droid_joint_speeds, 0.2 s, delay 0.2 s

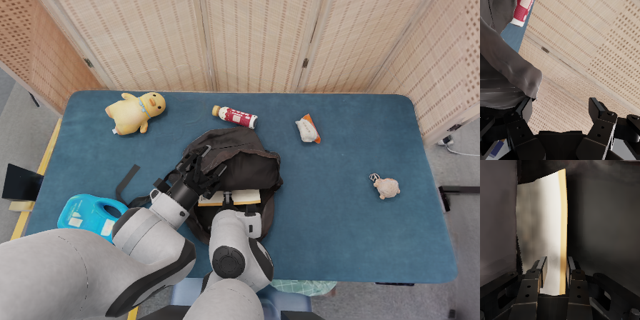R joints -93 -34 142 -150 18 203 79, 428 55 47, 58 8 -81, -81 -8 -59, 25. L joints 2 0 -9 -161 -151 108 0, 504 88 231, 83 -56 -1, 33 48 81, 70. Camera 224 3 883, 39 2 -92, 5 -100 0

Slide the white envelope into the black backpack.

[0.75, 0.33, -0.74, -0.17, 0.12, -0.37, -0.24, 0.53, 0.00, 0.00, 0.00, 0.00, 0.00, 0.00, 0.00, 0.18]
